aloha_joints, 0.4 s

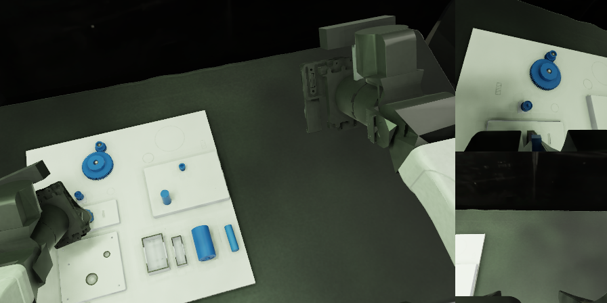R joints -1 73 72 -41 -1 0, 340 -254 227, 75 0 -66, -1 -100 -1, 74. L joints -3 83 37 2 10 -16, 339 191 41, 69 -21 -69, 2 -95 31, 10. Camera -2 -2 819, 46 -11 -88, -25 -97 -1
[-0.055, 1.453, 0.638, 0.037, 0.171, -0.278, 0.13, -0.016, 1.268, 1.251, -0.711, -0.014, 0.003, 1.00]

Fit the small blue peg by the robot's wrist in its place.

[-0.045, 1.445, 0.638, 0.055, 0.176, -0.253, 0.00, -0.016, 1.268, 1.251, -0.711, -0.014, 0.003, 1.00]
